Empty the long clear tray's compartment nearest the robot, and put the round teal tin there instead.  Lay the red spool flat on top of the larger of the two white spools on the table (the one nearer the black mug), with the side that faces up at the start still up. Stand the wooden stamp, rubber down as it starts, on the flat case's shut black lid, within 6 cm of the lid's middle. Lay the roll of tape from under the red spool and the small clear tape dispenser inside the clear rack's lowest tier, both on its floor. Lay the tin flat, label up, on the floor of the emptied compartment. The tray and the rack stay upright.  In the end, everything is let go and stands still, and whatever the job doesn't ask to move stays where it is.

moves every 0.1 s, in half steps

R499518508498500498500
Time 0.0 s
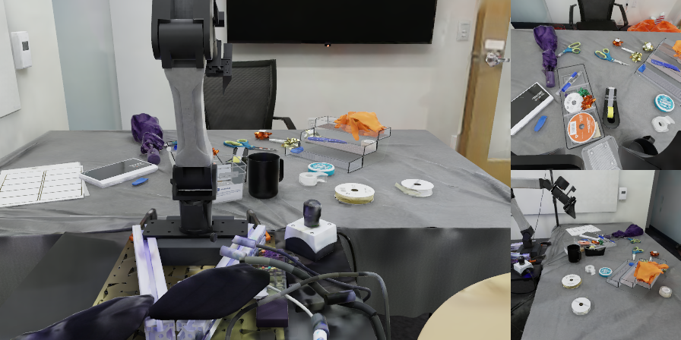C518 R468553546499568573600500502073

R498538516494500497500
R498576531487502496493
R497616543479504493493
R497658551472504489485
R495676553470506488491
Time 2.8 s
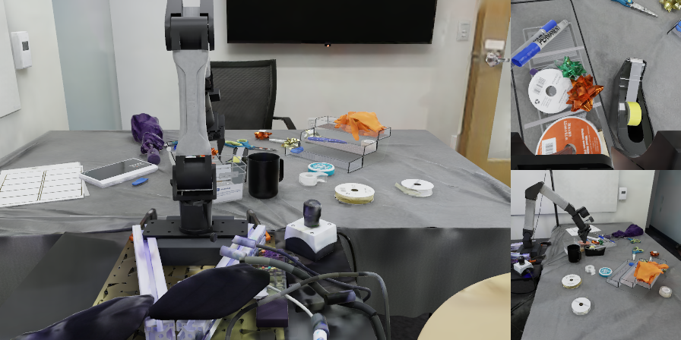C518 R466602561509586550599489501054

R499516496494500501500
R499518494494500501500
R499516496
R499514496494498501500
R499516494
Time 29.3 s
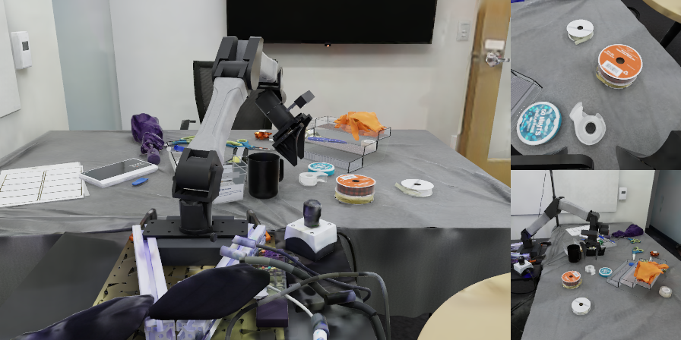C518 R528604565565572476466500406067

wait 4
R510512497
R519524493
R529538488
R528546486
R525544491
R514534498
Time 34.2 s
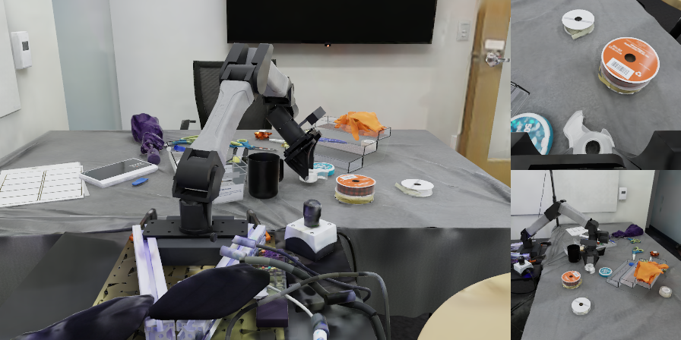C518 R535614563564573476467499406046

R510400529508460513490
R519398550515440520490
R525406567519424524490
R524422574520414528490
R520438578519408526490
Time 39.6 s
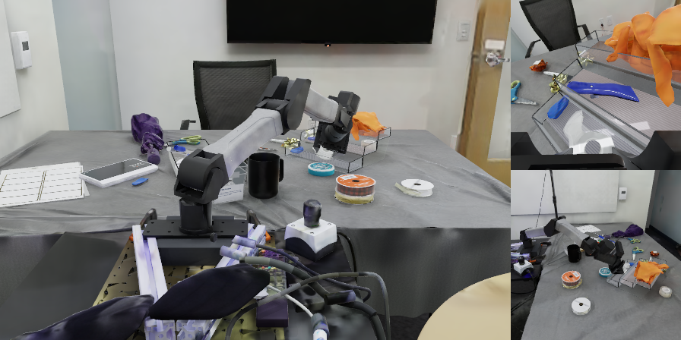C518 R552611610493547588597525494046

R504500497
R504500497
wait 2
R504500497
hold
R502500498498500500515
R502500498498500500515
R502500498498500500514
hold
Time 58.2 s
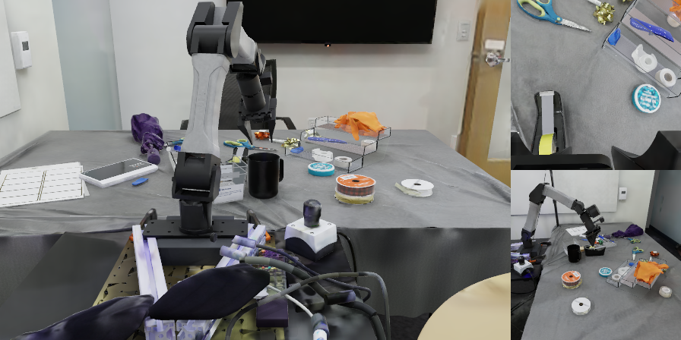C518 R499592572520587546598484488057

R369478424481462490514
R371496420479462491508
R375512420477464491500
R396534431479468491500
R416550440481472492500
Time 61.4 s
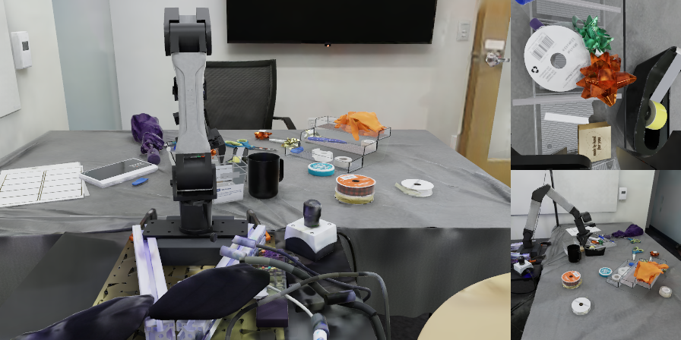C518 R466610556514594532594477526068

R506526499
R504518499
R502514500
R504512497
R504512497
R504512497
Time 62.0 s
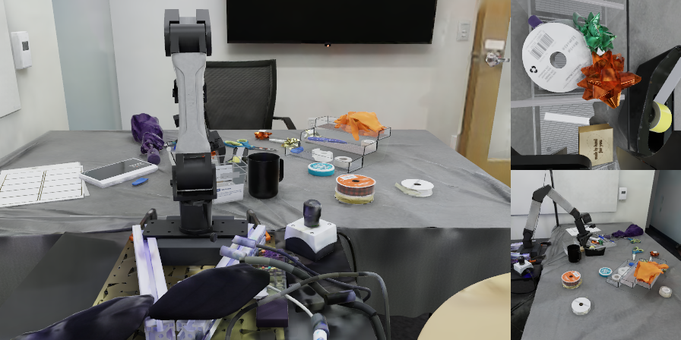C518 R466612556514594532594477526068

R502512498
R502508498
R502504498
hold
R500508500
R500516500
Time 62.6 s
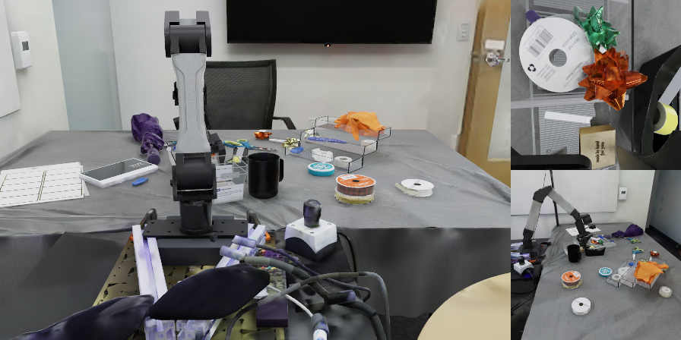C518 R466613556514594531594477526068

R500520500
R500520500
R498514500
R496506503
R492506501500502502492
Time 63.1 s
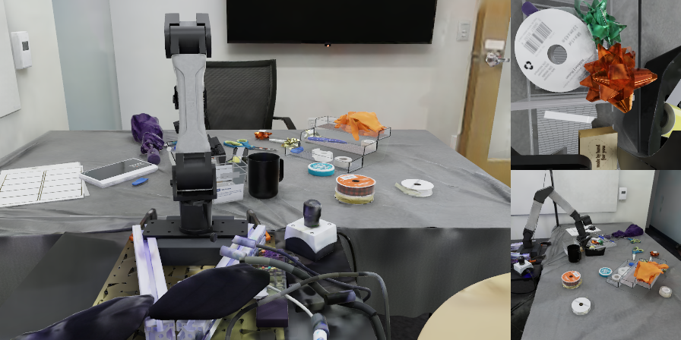C518 R466616556514594531594477526065

R490504501500502502492
R486504498499502508500
R483502496498502514500
R479500495495502525500
R473498493492500533500
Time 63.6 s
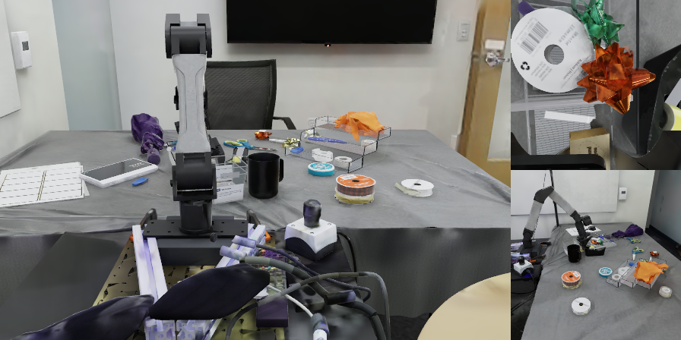C518 R467616556513594531594479526059

R473498495491500536500
R475494495490500534500
R478492499493498525500
R482490502496498517500
R484490504497498510471
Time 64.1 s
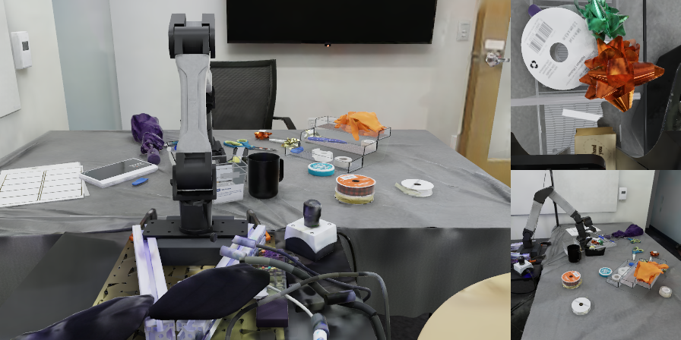C518 R465617554500596526596493526054

R487490506499498508471
R489490508501500506482
R491490507501500506484
R493490507501500504484
R495494505501500504484
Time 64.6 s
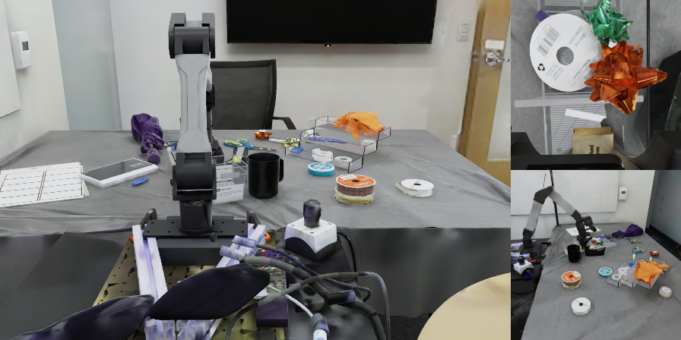C518 R464616555497596526596496526047

R498496502
hold
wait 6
R499480508508500499490
R498462516514500500490
R499426520510500499490
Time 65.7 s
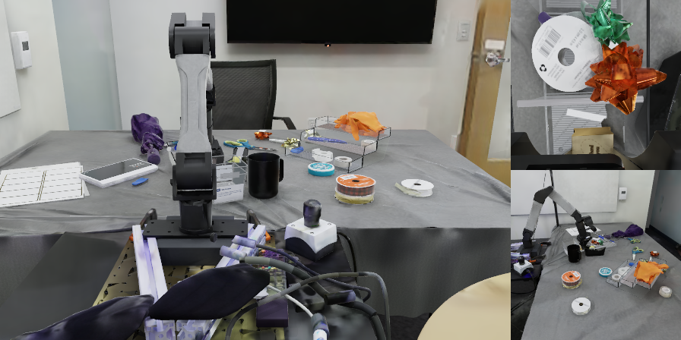C518 R463615555496597526596497526047

R499390524508500499490
R483358526506498499490
R468344518502496500490
R432362507500490500490
R397384499496486499490
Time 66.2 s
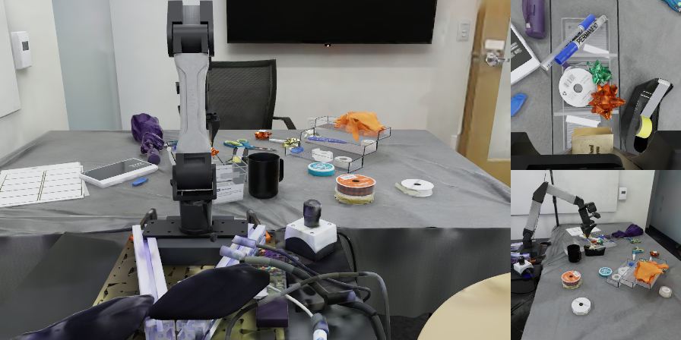C518 R461593564495595531596496527047

R365424499496480499490
R352460507494480499490
R356508513492482497490
R365538516489486495490
R373558519493488495490
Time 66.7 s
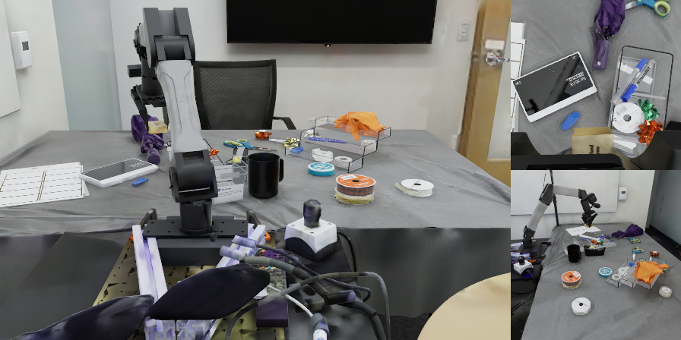C518 R426584571486594531589498545047

R374562526497490496490
R383576527502494498490
R387590531504496499490
R408594524502498498490
R423590526504500499490
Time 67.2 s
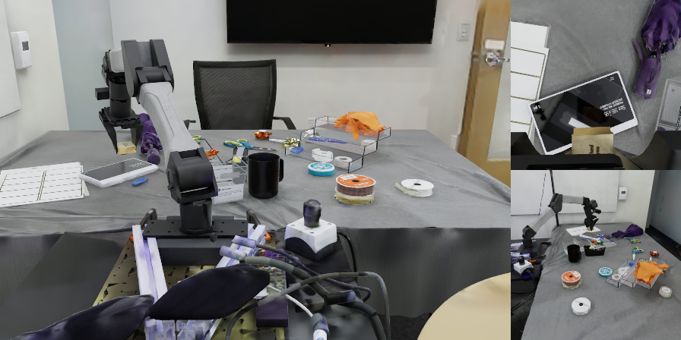C518 R403601576484594529586499551047

R452570520504502497490
R477552513502502498490
R491534511
R493524511504502497490
R493516509
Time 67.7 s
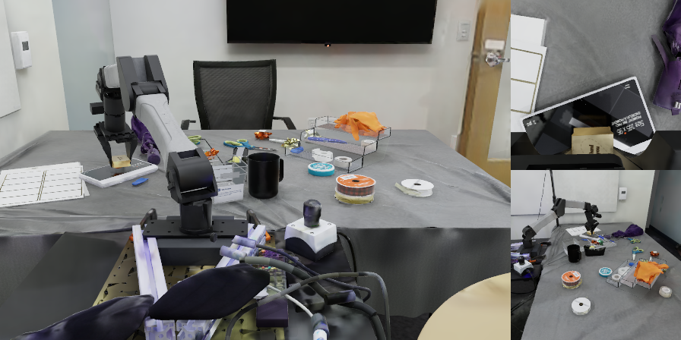C518 R399610578484595527586499551047

R495516507
R499512504
R497510504
R497510504
R496510503
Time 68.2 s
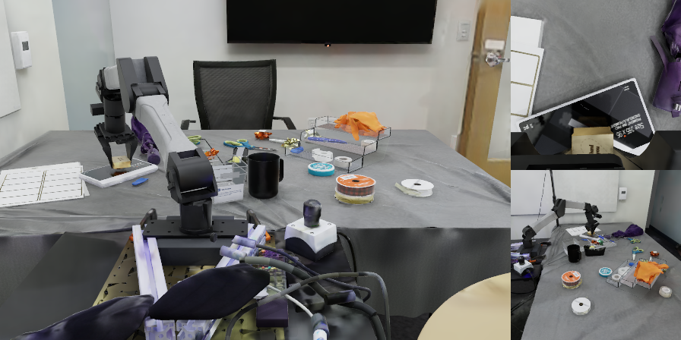C518 R399611578485595528586498551047

R496508501
R496504499
R496502497
hold
hold
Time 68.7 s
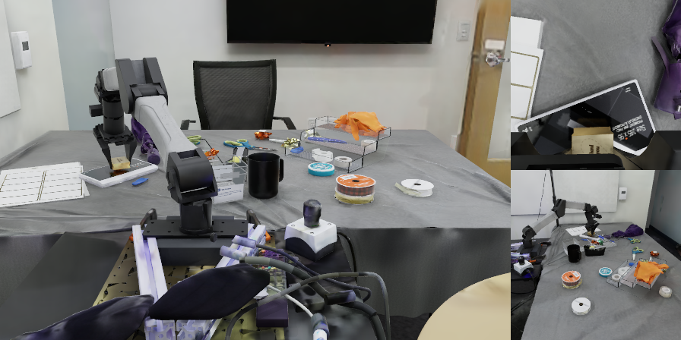C518 R398612579486594529586497551047

hold
R504502497
R504502499
R504502497
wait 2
R502496502
R500494502
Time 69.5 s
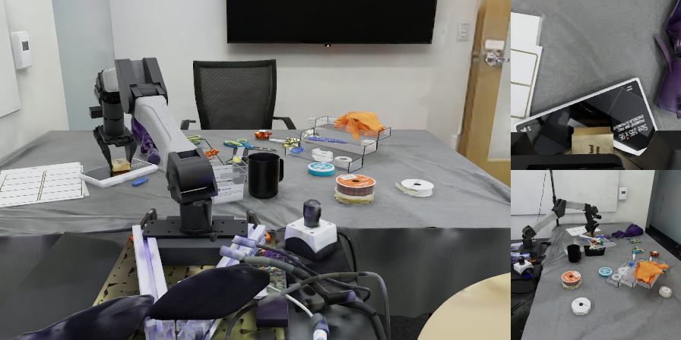C518 R399613578486595529586497551047

R500494502
R500494502
R500494502
R500494502
R498494502
R498494500
R498492500500500500520
R498492502500500500520
R498494502500500500518
R500504498
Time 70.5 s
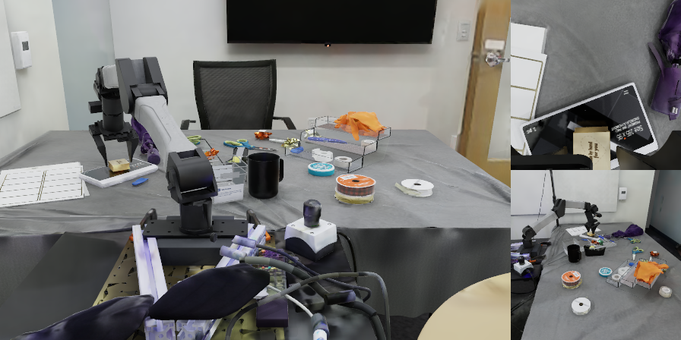C518 R398610579485594531586497551067

R505516491
R505518491
R505516493
R503512496
R502504498
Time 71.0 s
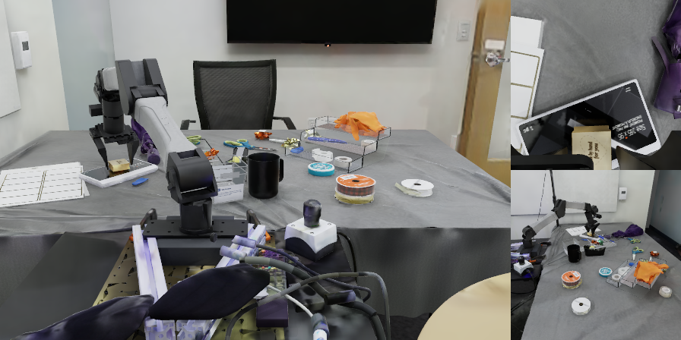C518 R398611578486595529586497551067

hold
hold
R500486500502500502500
R500470500
R510444503507502505500
R519414508513504508500
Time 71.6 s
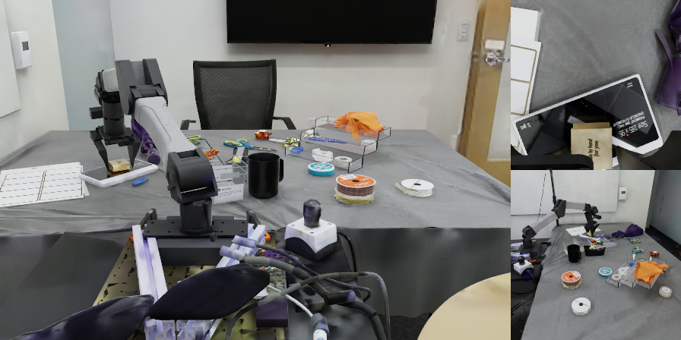C518 R400613576488596526586497551067

R558392509513510508500
R588368523518516512500
R620360537522522513507
R638368536522524511507
R647394527519524510505
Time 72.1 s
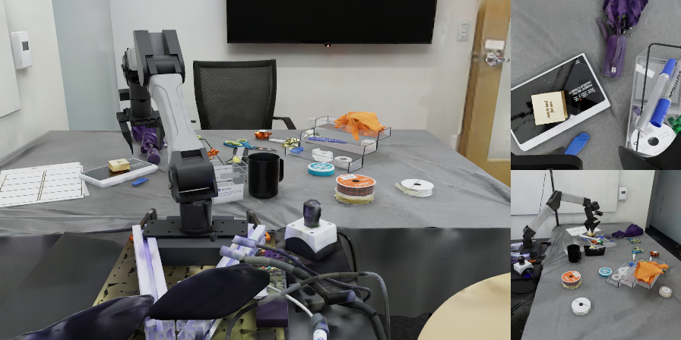C518 R423598576491595528593497538074

R644418520517524508500
R643440514515524506500
R645450513517526506500
R647454515519526506500
R649454517519526506500
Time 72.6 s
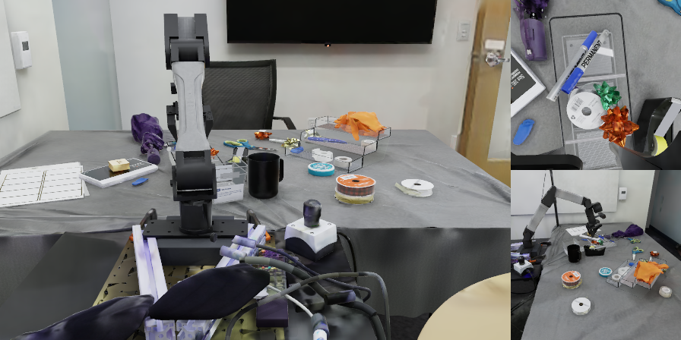C518 R456595574498596529599498516074

R650450523521526505500
R650450523521526503500
R651452517520526501500
R651454515518524502500
R651456513518524500500
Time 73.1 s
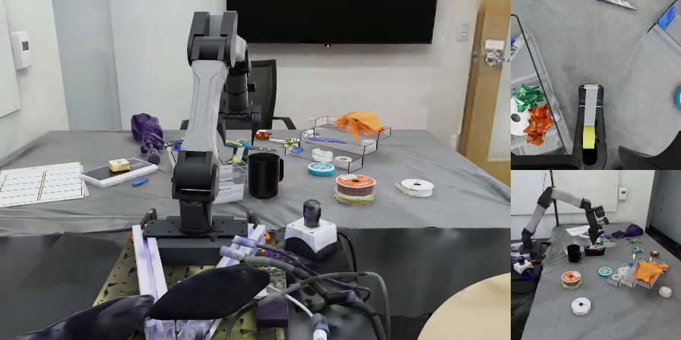C518 R486595574503595531600498495074

R653456516518524500500
R654470518516524498500
R653494516512522500500
R646526507506520501500
R643544501502520502500
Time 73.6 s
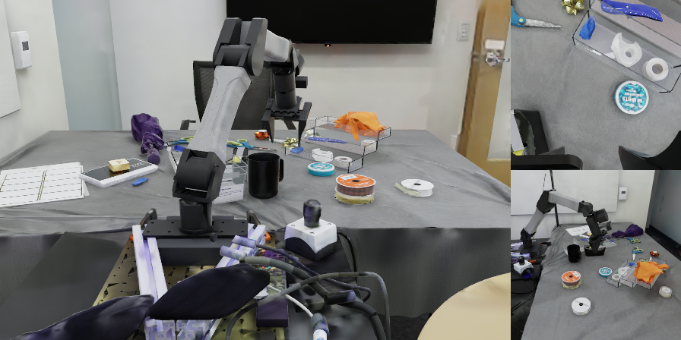C518 R519593576511592537597498474074

R627548502504516501500
R614542507506512499500
R584524511508508499500
R565510518510504497500
R536494515508500499500
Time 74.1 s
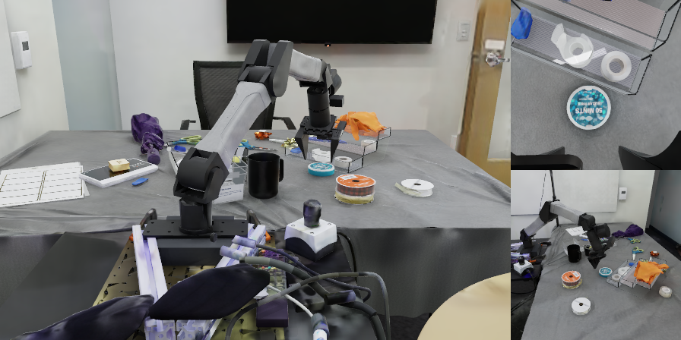C518 R543605573515593534592499461074

R514484516508498499500
R502482514506496499500
R499484510506496499500
R499484510506496499500
R500484512506496499500
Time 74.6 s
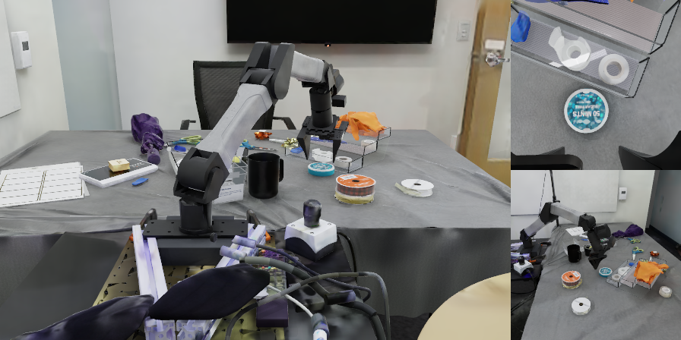C518 R544606574515593534592500461074

R501484510506498497500
R501484510
R503484508
R503484508
R503484508
R503486508
R501486506
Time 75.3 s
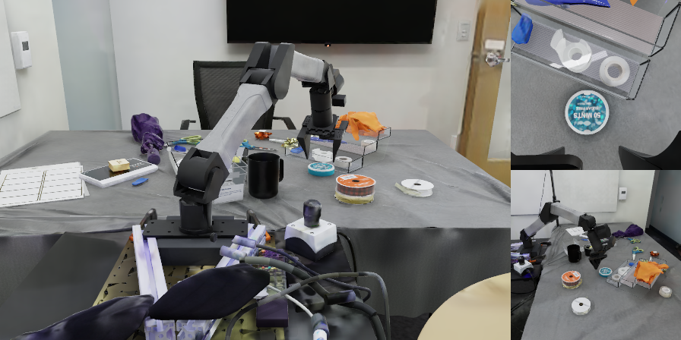C518 R544605575515592536592500462074

R501486504
R501486504
R500488502
R500490500
R500492500
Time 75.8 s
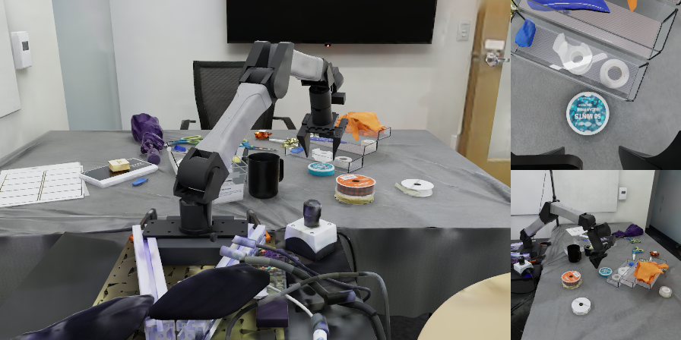C518 R544604575516592537593499462074

hold
R500504498
R499508496
R499508496
R499508496
R500508498
R500508498
R496520503
R495532505498500502500
R493542507
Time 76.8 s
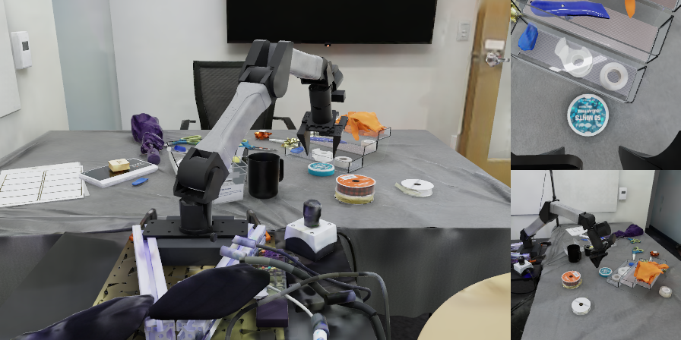C518 R544603576516591538593499462074

R493544505
R492546503
R494548503
R494552501495500505500
R492554501495500505500
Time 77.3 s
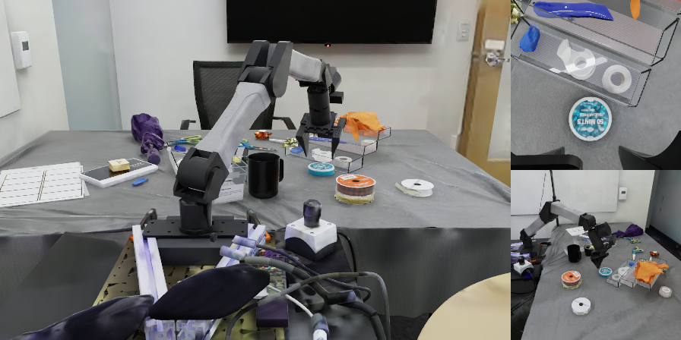C518 R544604578517590540593499463074

R492560501493500505500
R492564499493502505500
R491564495491502505500
R493556493491502505500
R495550493493502505500
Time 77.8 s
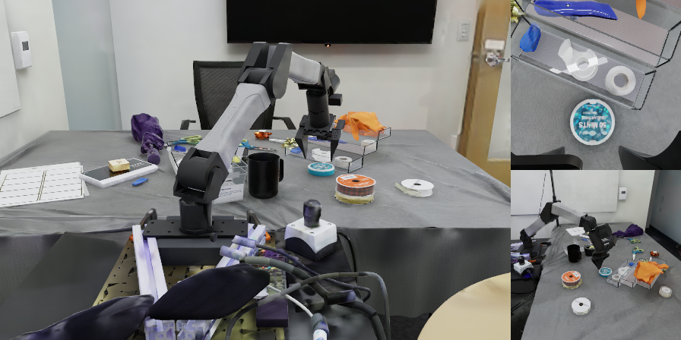C518 R543606579517590540593499464074

R495550493493502505500
R495550493493502505500
R495550491491502505500
R494546489491502505500
R495530491495502505500
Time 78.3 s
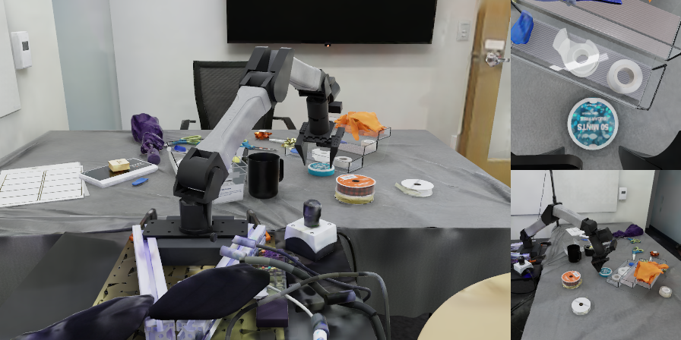C518 R543612578515592537593500463074

R497508496
R500492500
R503488504
R503488504
R503488504
R503488504
R503490504
R503490504
R503490504
R503490504
R502490502
R502490502
R502490502
R502490502
R502492502
R502492502
R502492502
R506498503
R509506507
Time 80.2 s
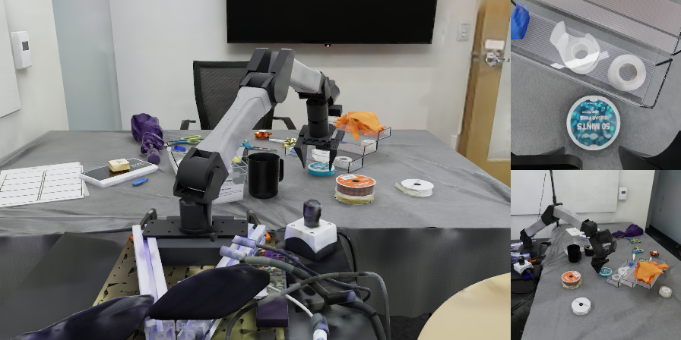C518 R543613578515592537593500463074

R511512509
R513518510
R511528505
R506544503494500503500
R500556502491500505500
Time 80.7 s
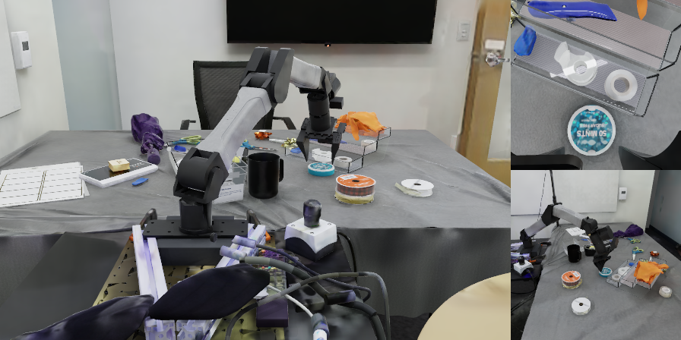C518 R545609582518589541593499463074

R498564500489498506500
R494566489487500508500
R489566481485500508500
R489560479487500508500
R489558481487500508500
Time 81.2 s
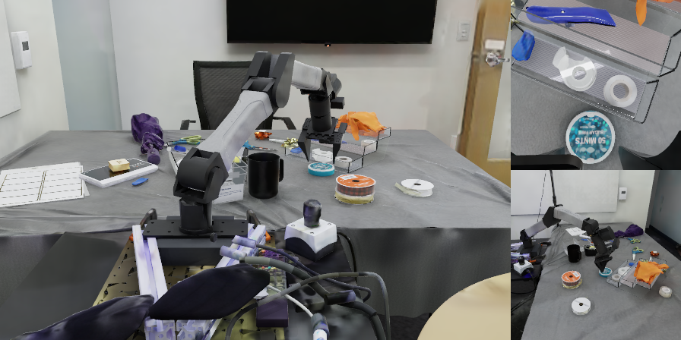C518 R546610583518589542593499463074

R489560481487498508500
R489560481487498508500
R490554483489500508500
R492542485491500505500
R495518493494500503500
